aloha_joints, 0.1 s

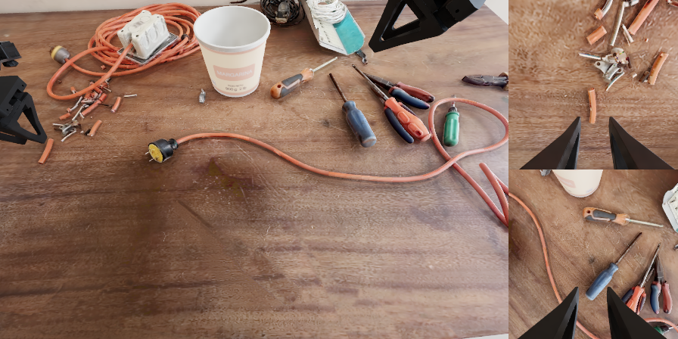R joints -104 51 92 -122 -101 -23 68, 502 -139 179, 28 32 -91, 75 -67 0, 29. L joints 103 -76 -115 116 99 41 -73, 451 392 44, 1 -1 -100, 6 -100 1, 29. Torso joints 140. Base. Camera 219 26 340, 50 -1 -87, 0 -100 0
[1.805, -1.328, -2.003, 2.017, 1.735, 0.717, -1.271, 0.29, -1.814, 0.891, 1.611, -2.137, -1.759, -0.406, 1.181, 0.29, 0.140, 0.000, 0.000, 0.000]

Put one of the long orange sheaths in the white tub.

[1.805, -1.335, -2.012, 2.017, 1.730, 0.717, -1.272, 0.30, -1.814, 0.891, 1.611, -2.137, -1.759, -0.406, 1.181, 0.30, 0.140, 0.000, 0.000, 0.000]
